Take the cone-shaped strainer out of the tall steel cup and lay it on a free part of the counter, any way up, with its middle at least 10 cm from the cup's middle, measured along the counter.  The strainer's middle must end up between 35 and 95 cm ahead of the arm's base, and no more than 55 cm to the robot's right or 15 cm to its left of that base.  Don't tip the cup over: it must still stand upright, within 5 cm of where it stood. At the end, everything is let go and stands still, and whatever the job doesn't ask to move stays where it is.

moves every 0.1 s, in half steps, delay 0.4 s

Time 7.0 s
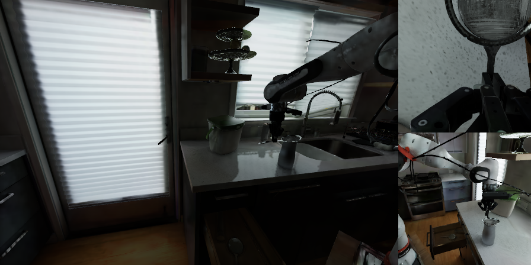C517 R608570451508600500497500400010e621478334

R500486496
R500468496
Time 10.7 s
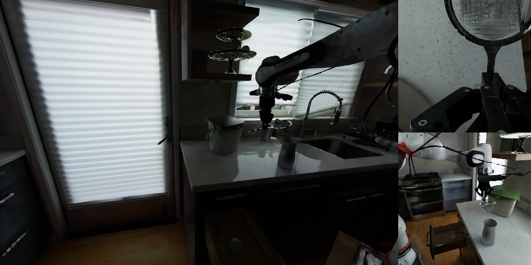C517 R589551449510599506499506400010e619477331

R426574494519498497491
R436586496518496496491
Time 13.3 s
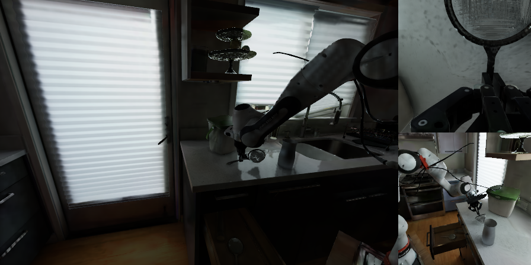C517 R563600448518592534509533406010e605482337

R496512496
R497510495
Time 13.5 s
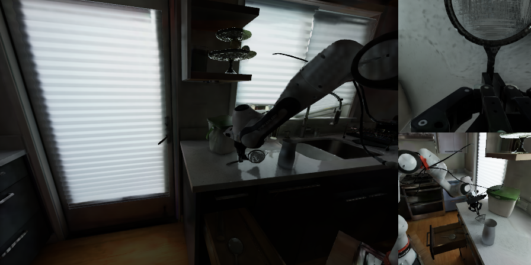C517 R563600448518592534509533406010e604483338

R499508494
R499508494
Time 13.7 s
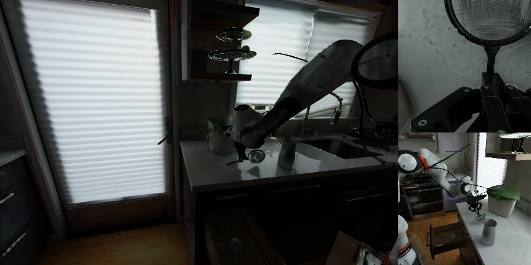C517 R563600448518592534509533406010e604483338

R499506494
R500504496
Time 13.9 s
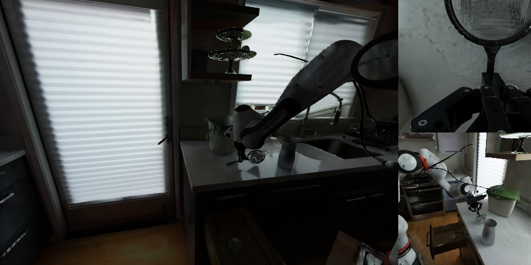C517 R562601448517592535509534406010e604483338

R500502496
R501502497
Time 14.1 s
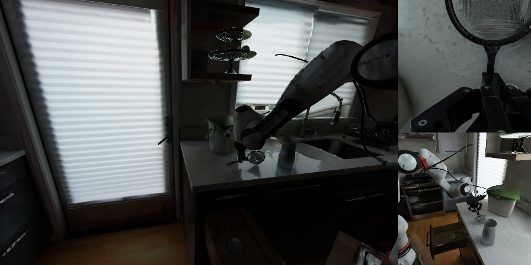C517 R562601448516592535509534406009e604483338

R501502497
R501502497
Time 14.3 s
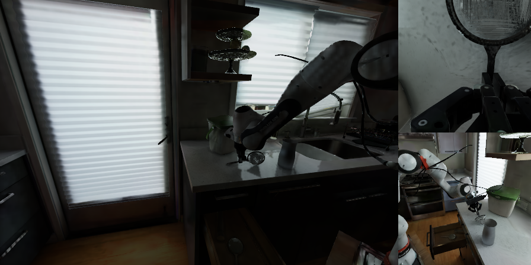C517 R562601448516592535509534406009e604483338

R501502497
R501502497
R501502497
R501502497
R501502497
R501502497500500500533
R501502497500500500533
R501500497500500500532
R497492504501500502523
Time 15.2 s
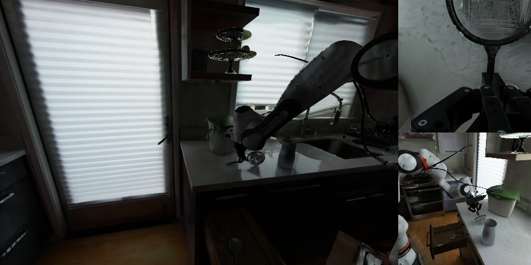C517 R562601448516592535509534407010e604483338

R492468502503500501513
R489448496
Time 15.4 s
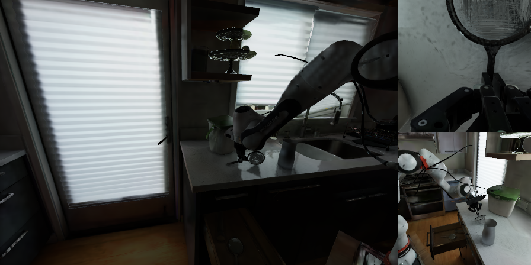C517 R562602447517592535509534406015e604483337

R484410481503500501540
R484378468503502501540
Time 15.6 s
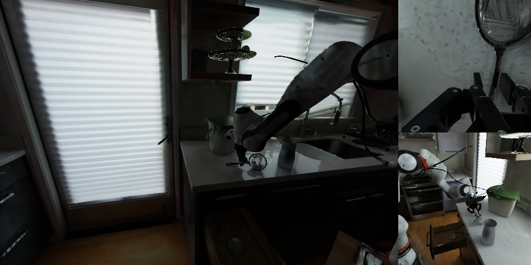C517 R563603446517592534509533406034e604483337

R485362461500502500540
R486358458500502500534
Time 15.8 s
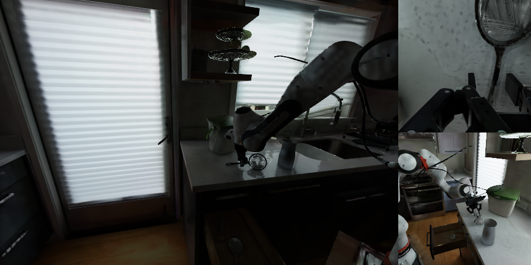C517 R562602446517592535509533406043e605482337

R494398470499502498525
R500438482499500498515
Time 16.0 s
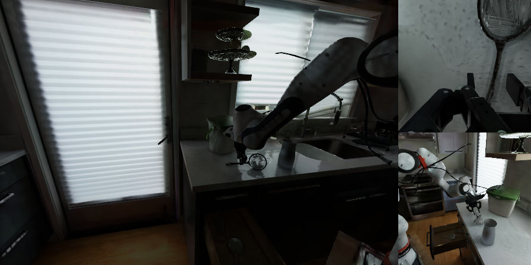C517 R561598445516592535509534406050e606481335

R505472493499500498505
R506490499
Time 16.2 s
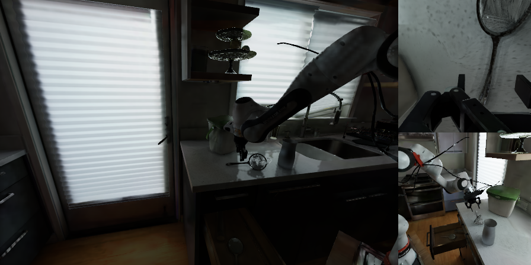C517 R559589442515592536509535407069e610479331

R506496499
R506494499
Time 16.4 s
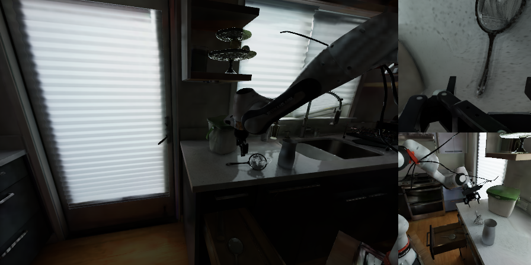C517 R558581440515592536508535407087e614477328

R504494500
R503494501
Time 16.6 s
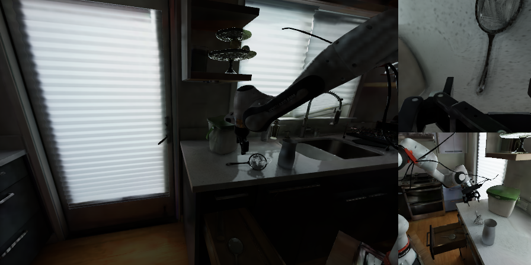C517 R558579439514592536508535407089e615476327

R501492502
R500492504
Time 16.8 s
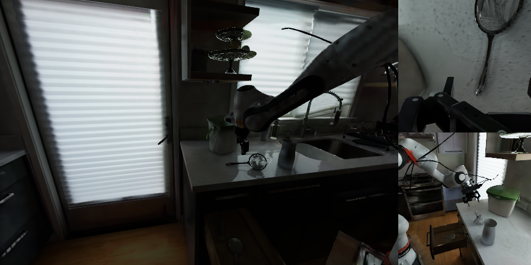C517 R558579439515592535508535407089e615476327

R500492504
R500494504
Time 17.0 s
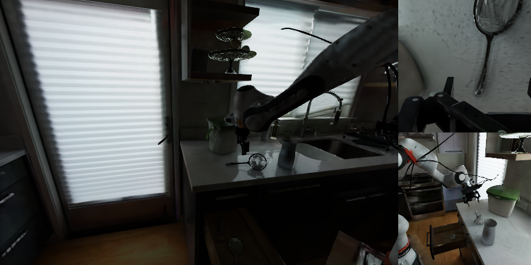C517 R559579439516592535508534406089e615476327

R501496502
hold
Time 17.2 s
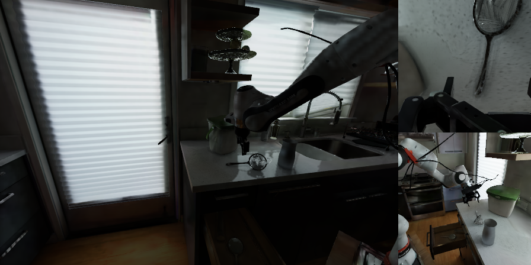C517 R559579439516592535508534406089e615476327

hold
hold
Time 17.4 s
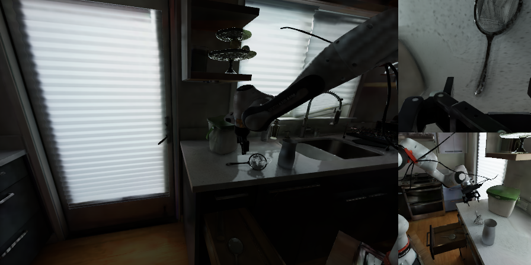C517 R559579439516592535508534406089e615476327

hold
hold
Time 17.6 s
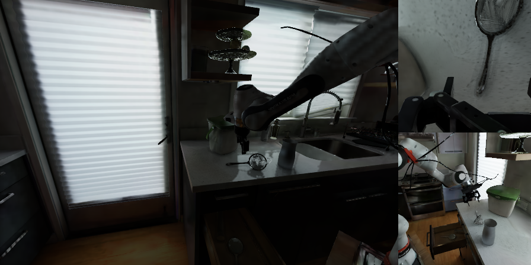C517 R559578439516592535508534406089e615476327

hold
hold
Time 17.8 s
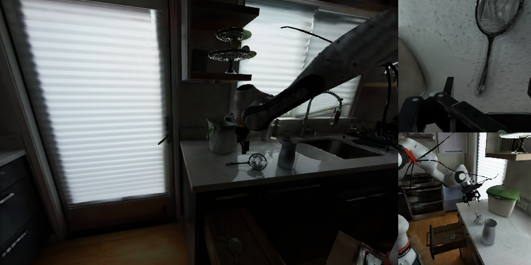C517 R559578439516592535509534406089e615476327

hold
hold
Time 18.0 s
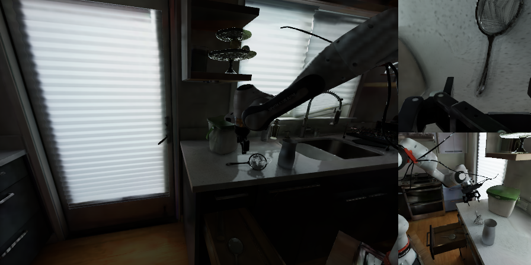C517 R559578439516592535509534406089e615476327

hold
hold
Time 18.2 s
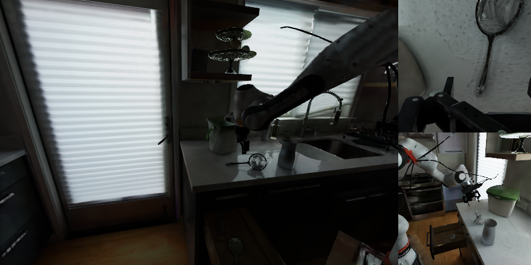C517 R559578439516592535509534406089e615476327

hold
hold
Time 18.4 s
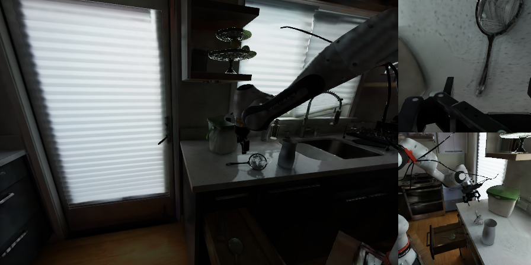C517 R559578439516592535509534406089e615476327

hold
hold
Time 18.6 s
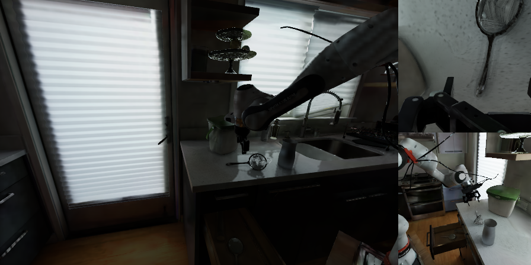C517 R559578439516592535509534406089e615476327

done
